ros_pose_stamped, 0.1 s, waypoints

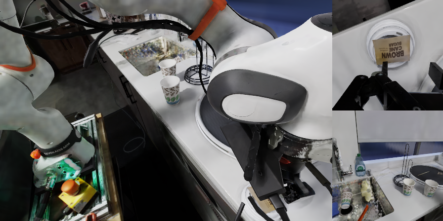R 494 -412 261, 2 -1 -100, 27 96 0, 61. Camera 264 -495 676, 19 71 -67, 90 -40 -16
pose: {position: {x: 0.4935, y: -0.4117, z: 0.2606}, orientation: {x: 0.135, y: 0.991, z: -0.002, w: 0.011}}
gripper: {position: 0.0613}

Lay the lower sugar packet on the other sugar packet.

pose: {position: {x: 0.5330, y: -0.3868, z: 0.2619}, orientation: {x: 0.234, y: 0.972, z: 0.000, w: -0.002}}
gripper: {position: 0.0621}
